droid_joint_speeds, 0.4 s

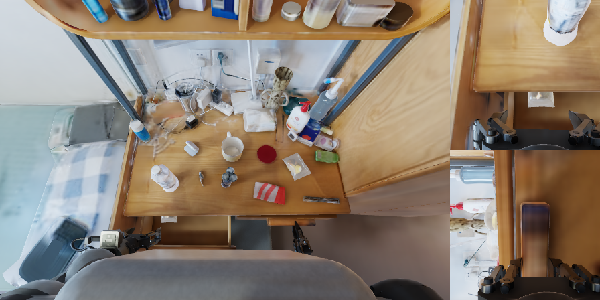R joints 72 -77 -147 62 93 -11 -69, 153 -291 -51, 98 17 -11, -11 -2 -99, 37. L joints 131 -27 -28 -141 -68 20 -50, 130 259 73, 37 0 -93, 1 -100 0, 89. Camera 113 -7 834, 38 0 -93, 1 -100 0

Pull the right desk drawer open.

[-0.17, -0.01, 0.00, -0.02, -0.01, 0.02, -0.10, 0.71, 0.00, 0.00, 0.00, 0.00, 0.00, 0.00, 0.00, 0.00]
